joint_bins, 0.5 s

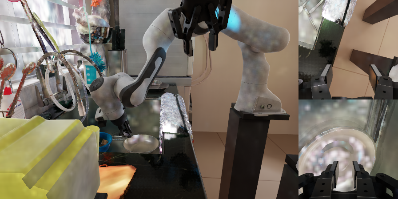R joints 13 64 4 -78 -28 114 -13, 599 -159 -144, -27 -45 -85, 8 -89 45, 20. L joints 2 -30 3 -143 -11 103 34, 348 233 281, -13 -22 -97, -93 -30 20, 50. Camera 432 704 296, 7 -95 -29, -100 -7 0

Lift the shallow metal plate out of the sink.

106 114 151 99 151 176 125 60 130 158 135 138 93 132 103 150
